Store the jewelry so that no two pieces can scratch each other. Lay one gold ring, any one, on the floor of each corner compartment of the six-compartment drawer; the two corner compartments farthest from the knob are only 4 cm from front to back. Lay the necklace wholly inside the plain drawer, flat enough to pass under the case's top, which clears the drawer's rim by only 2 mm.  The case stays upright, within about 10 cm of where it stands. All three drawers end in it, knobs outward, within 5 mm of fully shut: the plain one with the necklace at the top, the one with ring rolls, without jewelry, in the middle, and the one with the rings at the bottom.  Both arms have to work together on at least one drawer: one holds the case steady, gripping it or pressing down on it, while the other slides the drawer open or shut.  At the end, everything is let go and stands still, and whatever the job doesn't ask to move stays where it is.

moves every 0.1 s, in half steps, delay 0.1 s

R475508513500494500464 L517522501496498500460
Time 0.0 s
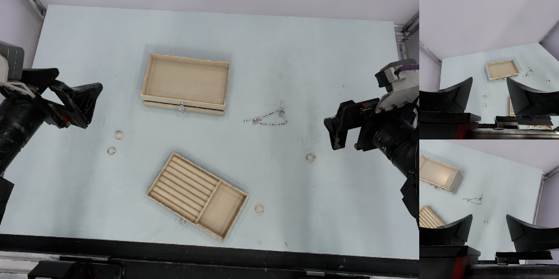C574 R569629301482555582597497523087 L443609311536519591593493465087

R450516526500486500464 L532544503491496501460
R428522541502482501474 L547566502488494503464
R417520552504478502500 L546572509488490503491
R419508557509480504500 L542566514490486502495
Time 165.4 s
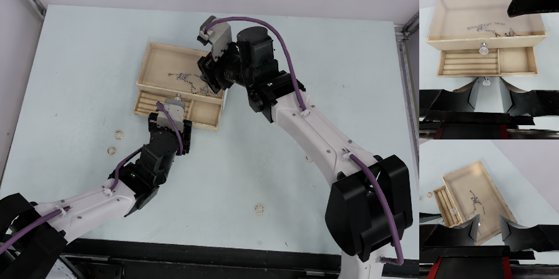C574 R499656342434549557564497577050 L480674315518544588598502479049

R516576468475500487500 L504488567
R516576468475500487500 L503492560
R516576468475500487500 L501496548
R516576468475500487500 L500496541
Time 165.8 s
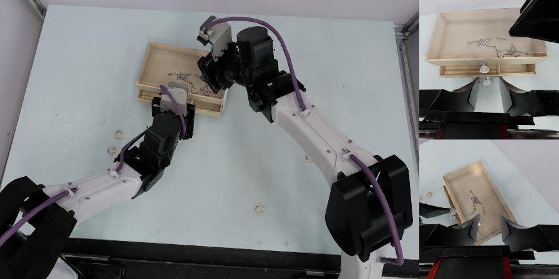C574 R499656342434549557564497577050 L482673323518543588598501479049

R518576468475500487500 L499496534
R518576468475500487500 L497494533
R518576468475500487500 L495494526
R516576468475500487500 L495492526
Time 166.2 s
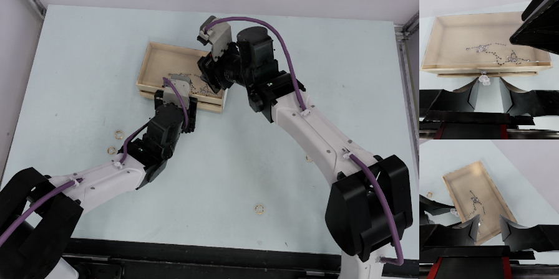C574 R499656342434549557564497577050 L483674327518544588598502479049

R516576468475500487500 L495494526
R516576468475500487500 L496494529
R516576468475500487500 L495494528
R516576468475500487500 L492492523
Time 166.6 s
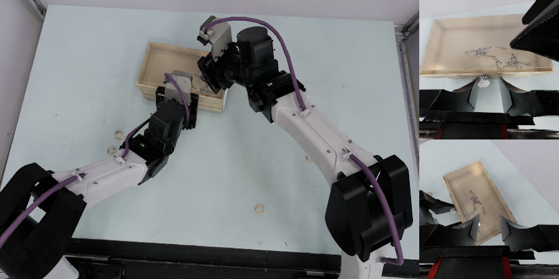C574 R499656342434549557564497577050 L483674329518544588598502479049

R516576468475500487500 L493492517
R518576468475500487500 L492492514
R518576468475500487500 L492492514
R516576468475500487500 L492492514
R516576468475500487500 L492490514
R516576468475500487500 L493492512
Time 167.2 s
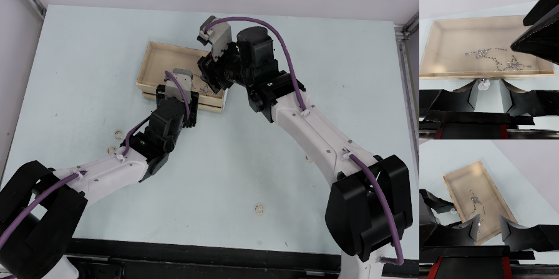C574 R499656342434549557564497577050 L483674330518544588598501479049

R518576468475500487500 L493492510
R516576468475500487500 L496490509
R516576468475500487500 L496490509
R516576468475500487500 L499490508
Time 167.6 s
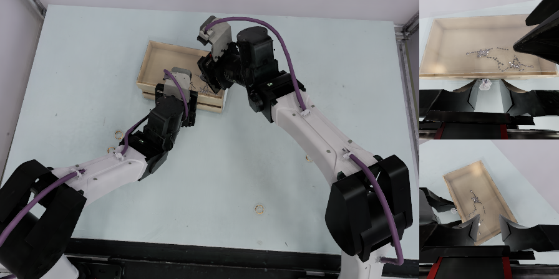C574 R499656342434549557564497577050 L483674330518545587598501479049

R518576468475500487500 L499490508
R518576468475500487500 L495488485
R518576468475500487500 L490486463
R516576468475500487500 L488462456
R516576468475500487500 L487438453
R516576468475500487500 L496432472
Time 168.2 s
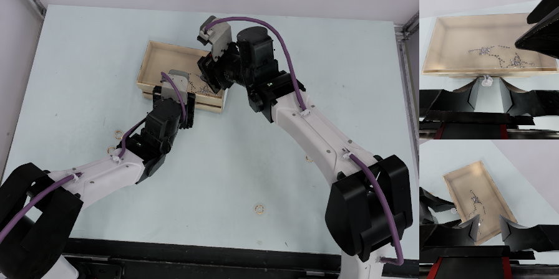C574 R499656342434549557564497577050 L481670329518543589598501480049

R516576468475500487500 L501450483
R516576468475500487500 L505486493492500503500
R516576468475500487500 L507504505490500504500
R518576468475500487500 L508508512492500503500
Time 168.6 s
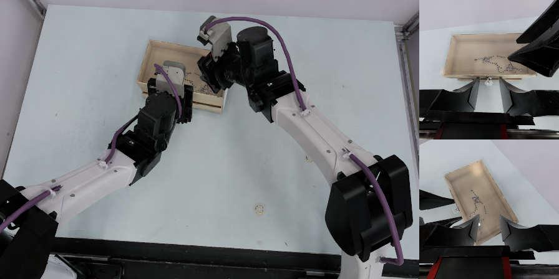C574 R499656342434549557564497577050 L482661330519539590598500480049

R518576468475500487500 L508518517491500505500
R516576468475500487500 L506518516495500502500
R515576465475500487500 L505514515
R515576465475500487500 L501508507
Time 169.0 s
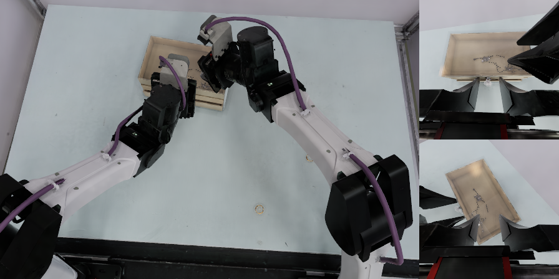C574 R499656343435549558564495576050 L483663332518543588598501479049

R516576463474500489500 L500504504
R516576463474498489500
R516578463472498488500
R516576463474498489500 L496504483
R516578463474498489500 L493504466
R514576462474498489500 L488512441
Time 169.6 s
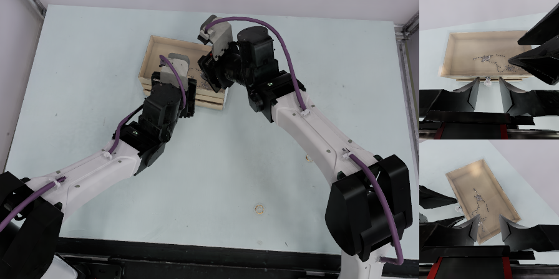C574 R499656343435549558565495576050 L483663333518543588598501479049

R514576462474498489500 L482518414
R514578462472498488500 L489534419505500498491
R514576462474498489500 L499542441510500496491
R514578462474498489500 L510534465511502494493
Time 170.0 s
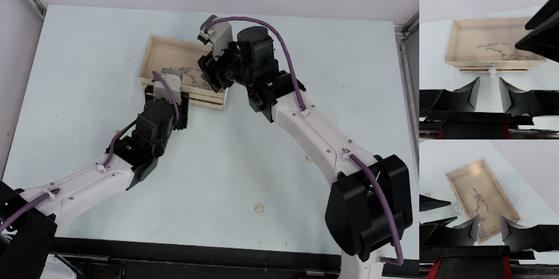C574 R499656343435549558565495576050 L478668325517542589598502481041

R514578462472498488500 L511546474510500496500
R516576463472498488500 L509552478508500497500
R516578463472498488500 L506560475507502499500
R514576462474498489500 L506554470
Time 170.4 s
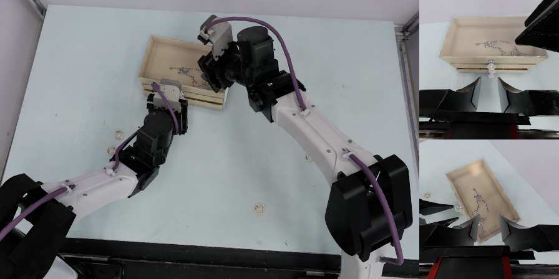C574 R499656343435549558565495576050 L479673325517536592598500482041

R514576462474498489500 L507542473
R514576462474498489500 L509532473504502502500
R514578462474498489500 L507536473
R514576462474498489500 L505544467500502504500
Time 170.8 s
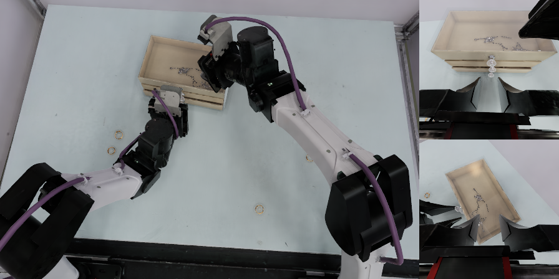C574 R499656343435549558565495576050 L479676326518532593598498482041

R514578462472498488500 L503546467498504506500
R516576463474498489500 L503544467498504506500
R514576462474498489500 L505540467498504506500
R514578462474498489500 L505534467498504506500
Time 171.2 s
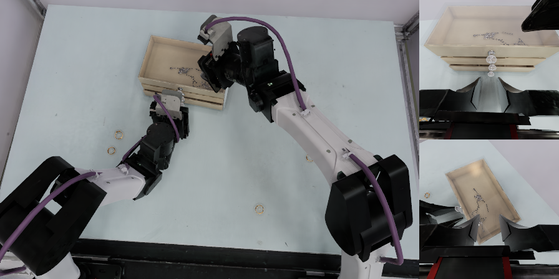C574 R499656343435549558565495576050 L479679326518530594598499482041

R514578462472498488500 L503530467496504505500
R514576462474498489500 L504526465495504507500
R514576462474498489500 L504526465493504506500
R514578462474498489500 L502530464492504508500
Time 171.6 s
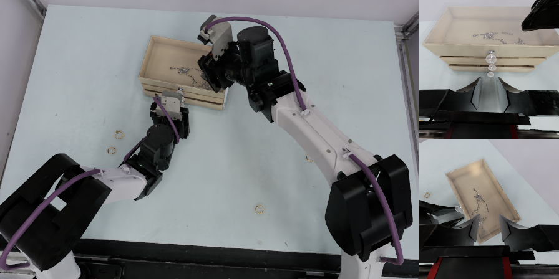C574 R499656343435549558565495576050 L479679326518528594598498482041

R516576463474498489500 L502530464492504508500
R516576463474498489500 L503526468493504506500
R514576462474498489500 L501516483
R514576462474498489500 L498506495
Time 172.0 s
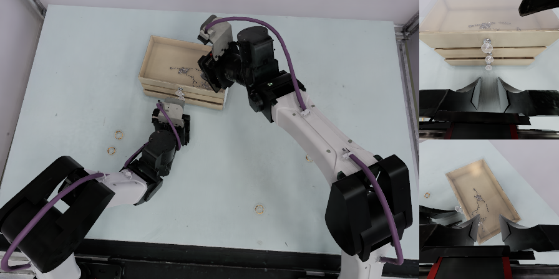C574 R499656343435549558565495576050 L480682322519532593598500480041

R514578462472498488500
R514576462474498489500
R514576462474498489500 L501502509
R514576462474498489500 L503500519
R514578462472498488500 L505500528
R514576462474498489500 L509498534
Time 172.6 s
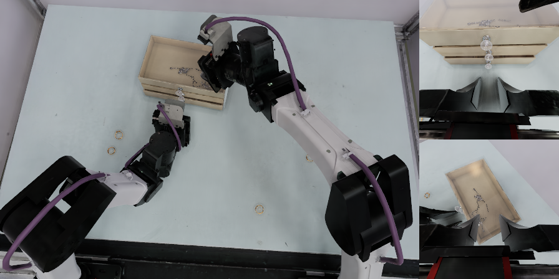C574 R499656343435549558565495576050 L480682322519531593598500480041

R514576462474498489500 L510498537
R516578463474498489500 L505498535
R516576463474498489500 L505498530
R516578463472498488500 L505498528
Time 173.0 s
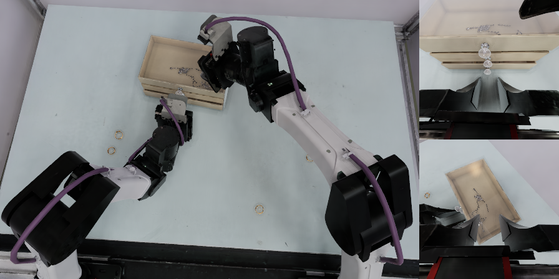C574 R499656343435549558565495576050 L481682326518531593598501481041

R514578462474498489500 L507498529
R514576462474498489500 L508498532
R514576462474498489500 L506498527
R514576462472498488500 L504498521
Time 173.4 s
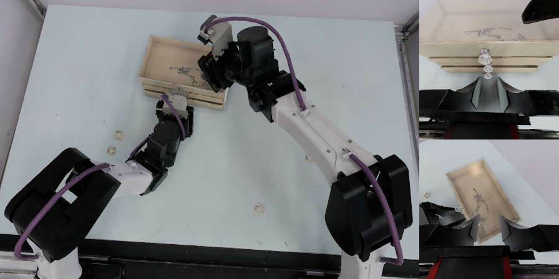C574 R499656343435549558565495576050 L482682329518531594598501481041

R514576462474498489500 L503498514
R514576462474498489500 L503498512
R514578462472498488500 L503498512
R514578462472498488500 L503498512
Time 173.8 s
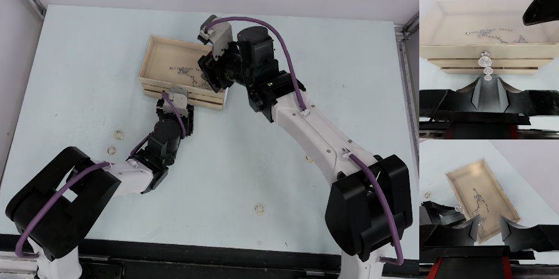C574 R499656343435549558565495576050 L482682329518531593598501481041

R514576462472498488500 L502498512
R514576462474498489500 L501500507
R516578463474498489500
R516578463472498488500
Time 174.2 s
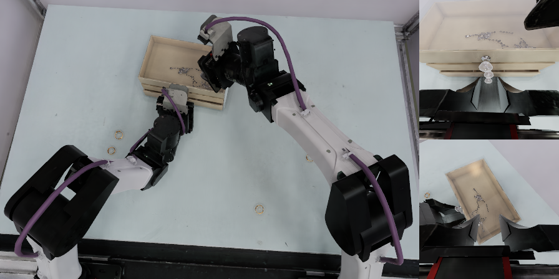C574 R499656343435549558565495576050 L482682331519532593598501480041

R516578463472498488500
R514576462474498489500
R514578462472498488500
R514578462472498488500 L500498500500500500460
R514576462474498489500 L500498500500500500460
